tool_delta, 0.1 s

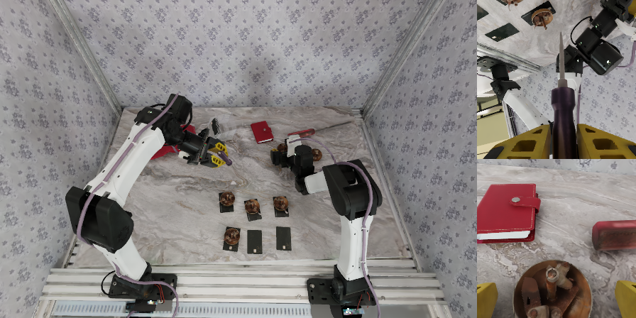R 197 842 596, -20 40 89, 97 0 22, 83. L -41 609 398, 81 58 -8, 28 -27 92, 17. Camera 868, 0 84 54, 100 -1 0

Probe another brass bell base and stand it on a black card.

R500500500500500500502 L500500500500500500483
